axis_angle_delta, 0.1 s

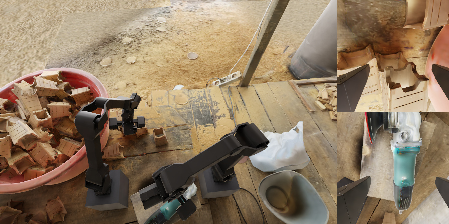R -76 -39 262, 0 -1 -100, -85 -53 1, 86. L 314 180 139, 4 25 -97, -10 97 24, 86. Camera -192 -24 1009, 56 -4 -83, -10 -99 -2

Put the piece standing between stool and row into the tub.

right position: 0.0 0.0 0.0
left position: -1.8 -2.9 0.6; rotation: -0.14 -0.21 0.97 0.9; gripper: 8.6
